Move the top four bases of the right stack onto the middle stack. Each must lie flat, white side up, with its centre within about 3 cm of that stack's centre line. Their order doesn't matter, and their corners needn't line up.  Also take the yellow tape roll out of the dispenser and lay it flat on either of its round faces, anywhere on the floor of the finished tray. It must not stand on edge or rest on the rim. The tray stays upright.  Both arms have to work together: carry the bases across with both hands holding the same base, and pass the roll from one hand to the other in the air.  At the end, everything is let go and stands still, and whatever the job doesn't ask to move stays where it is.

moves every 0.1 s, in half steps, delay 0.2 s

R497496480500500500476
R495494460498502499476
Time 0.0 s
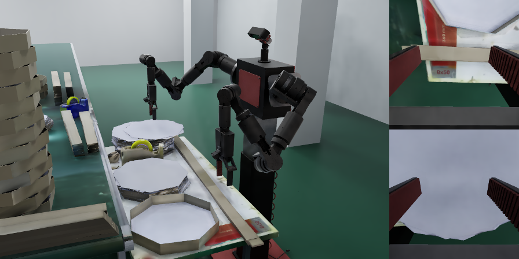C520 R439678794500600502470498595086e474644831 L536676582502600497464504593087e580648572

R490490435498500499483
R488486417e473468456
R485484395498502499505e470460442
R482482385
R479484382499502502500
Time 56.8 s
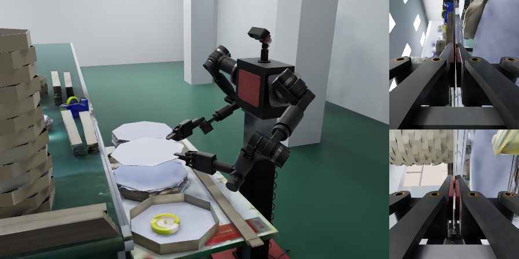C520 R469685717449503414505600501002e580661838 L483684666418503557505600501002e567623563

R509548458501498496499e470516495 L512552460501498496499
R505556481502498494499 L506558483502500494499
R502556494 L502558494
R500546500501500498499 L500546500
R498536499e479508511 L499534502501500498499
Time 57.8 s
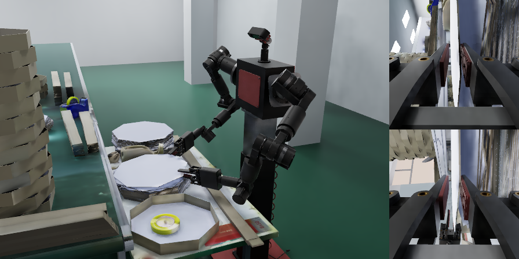C520 R471702708451514414510599510019e572664840 L487702657418515555514599493020e571623561

R527504537511498500500 L536500471491500490500
R537500552504500501522 L550496463499500497521
R540492559497500501522 L557490459504500501521
R533470555489502502516e566462511 L553470464510498512515
R525452547482502508500 L545450470516498521500
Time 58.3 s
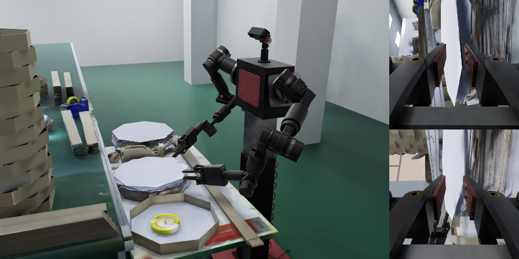C520 R479702717453519414508598517037e574660850 L496701650419524554519597486037e575616554

R519452535483502507500 L533454478515500518500
R512462526486502503500 L525464484512500515500
R506480513493502502500 L512480491507500509500
R501496504e497498508 L505496498
Re491502512
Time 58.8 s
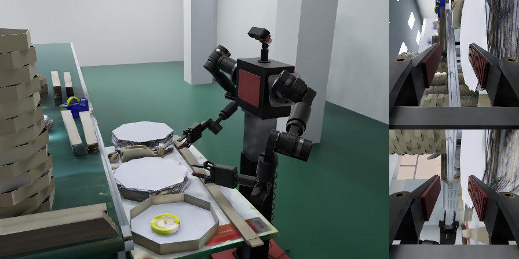C520 R483691725452506413502600505039e585654850 L503690645417506555504600495040e580617552

hold
hold
hold
hold
hold
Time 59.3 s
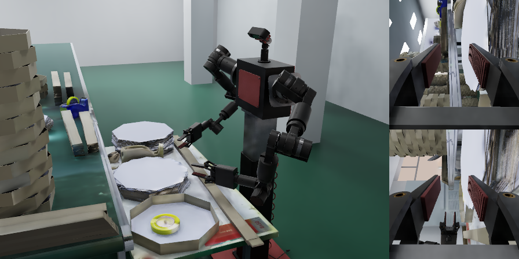C520 R483692726451506413503600505039e585653851 L503690645417506555504600496040e581617552

hold
hold
hold
hold
hold
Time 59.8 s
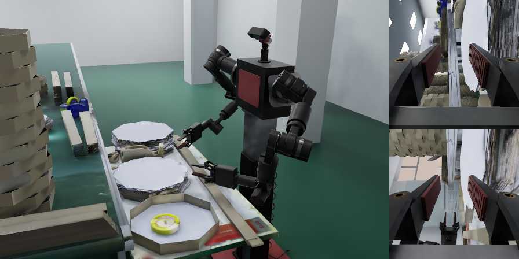C520 R483692726451506413503600505039e585653851 L504690645417506555504600496040e581617552

hold
hold
hold
hold
hold
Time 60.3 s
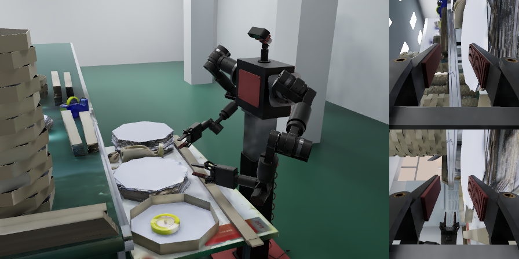C520 R483692726451506413503600505039e585653851 L504690645417506555504600496040e581617552

done
